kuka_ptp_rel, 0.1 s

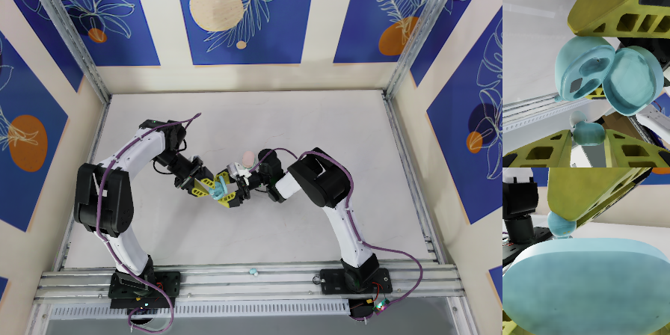R joints 38 132 59 67 -72 -4, 259 98 85, -33 94 -3, 94 33 -2, 58. L joints -14 102 76 -76 47 -30, 241 116 144, -31 -67 -67, 47 -73 51, 20. Camera -179 -9 961, 52 0 -86, -2 -100 -1

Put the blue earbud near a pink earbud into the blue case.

R: GRIP(17.9)
L: GRIP(15.5)
